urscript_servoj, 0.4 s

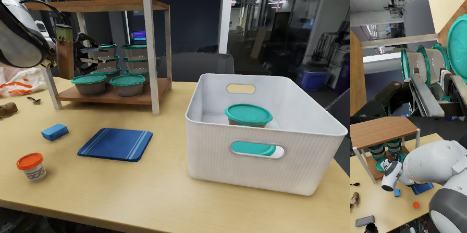R joints 35 7 6 -131 -121 127 59, 590 319 229, 98 -6 -18, -18 10 -98, 34. Camera 174 -316 338, 71 54 -46, 59 -80 -2
servoj([0.6027, 0.1165, 0.1015, -2.2867, -2.1176, 2.2174, 1.0234])
rq_move(156)

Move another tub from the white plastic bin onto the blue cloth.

servoj([0.5241, -0.0619, 0.0346, -2.3490, -1.6382, 2.3222, 0.9265])
